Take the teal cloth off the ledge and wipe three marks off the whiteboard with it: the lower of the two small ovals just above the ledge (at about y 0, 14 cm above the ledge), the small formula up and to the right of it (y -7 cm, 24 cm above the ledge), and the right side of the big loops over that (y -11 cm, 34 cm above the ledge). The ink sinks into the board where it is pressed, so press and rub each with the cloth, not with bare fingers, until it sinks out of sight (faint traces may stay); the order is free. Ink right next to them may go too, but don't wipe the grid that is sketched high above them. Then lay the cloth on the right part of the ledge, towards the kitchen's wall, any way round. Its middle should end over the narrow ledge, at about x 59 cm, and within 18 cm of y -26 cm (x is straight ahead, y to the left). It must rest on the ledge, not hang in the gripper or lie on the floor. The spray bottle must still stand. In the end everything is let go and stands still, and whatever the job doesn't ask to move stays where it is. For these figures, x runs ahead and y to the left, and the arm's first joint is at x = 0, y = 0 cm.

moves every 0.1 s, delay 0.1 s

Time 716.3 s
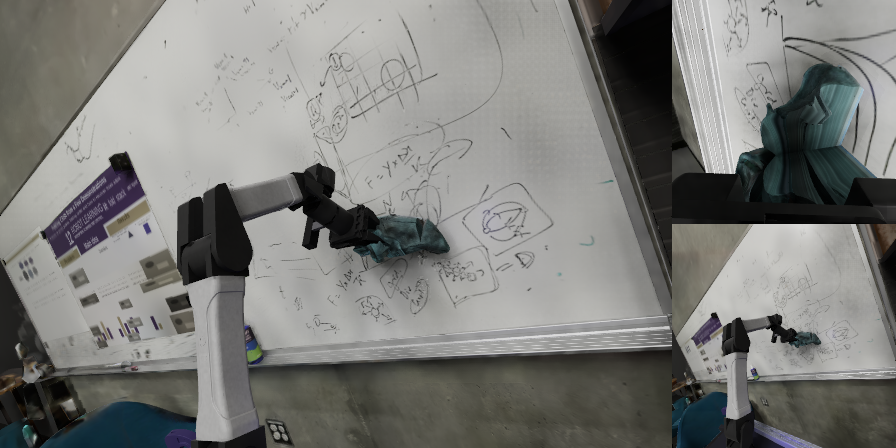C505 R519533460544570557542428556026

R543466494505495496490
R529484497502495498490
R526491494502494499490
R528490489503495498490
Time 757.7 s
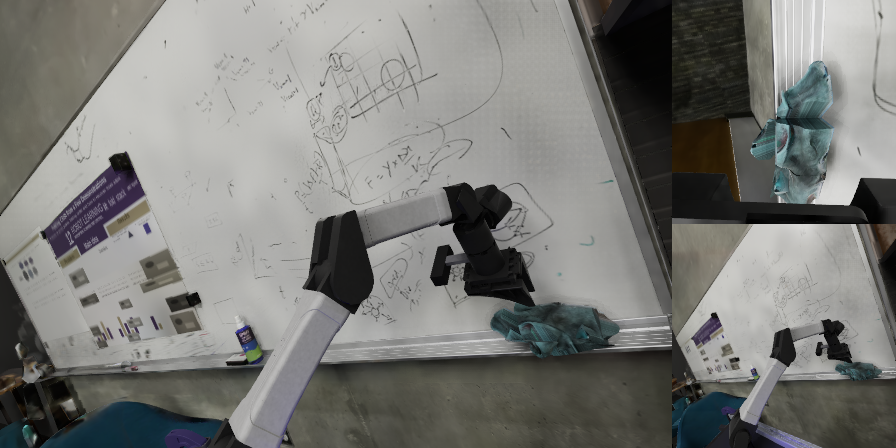C505 R568580420522592533554460574034

R501479502502500496500
R500494501
R500503501
R500505500
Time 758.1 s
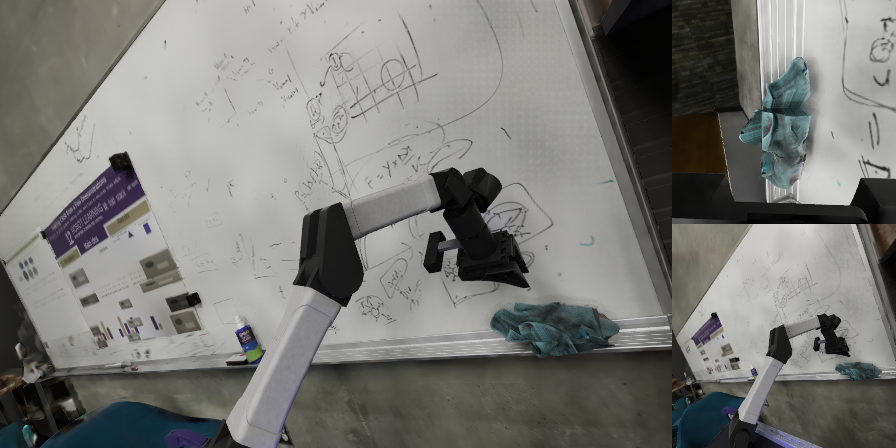C505 R568574420525590535553457573034

R500504500
R500503500
R500503500
R501503499
R501503499
R500503500
R500503500
R500503500
R500503500
R501503500
R501503499
R501503499
R500503500
R500503500
R500503500
R500503500
R500503500
R500503499
R500503499
R500503500
R500503500
R500503499
R500501499
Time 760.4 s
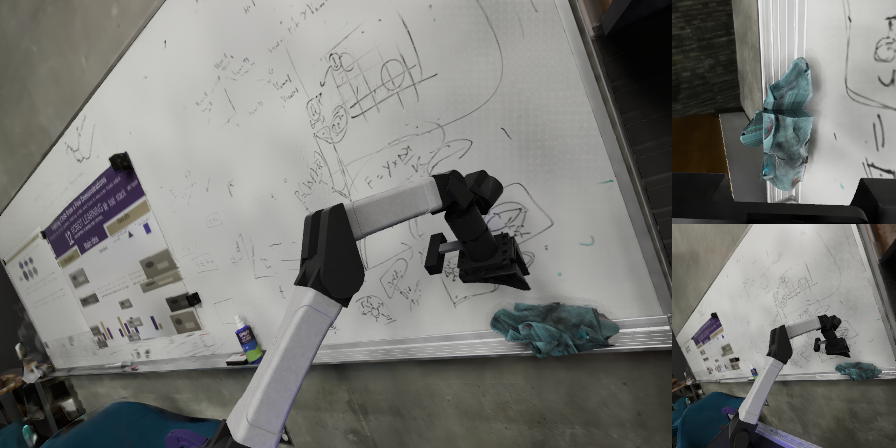C505 R569574420525590535553457573034

done
